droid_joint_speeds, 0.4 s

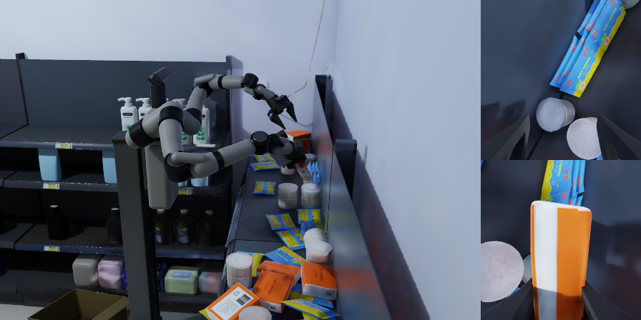R joints -34 55 -20 -117 3 9 -62, 536 -113 176, 36 62 -70, 83 12 54, 30. L joints 34 118 83 -124 77 46 -33, 499 192 248, 59 -35 -72, -78 -46 -42, 59. Camera 473 -1756 788, -9 94 -34, 100 9 0

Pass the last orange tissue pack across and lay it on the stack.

[-0.25, -0.60, -0.09, 0.44, 0.05, 0.11, -0.49, 1.00, 0.15, 0.04, -0.01, 0.12, 0.16, -0.67, -0.25, 0.34]
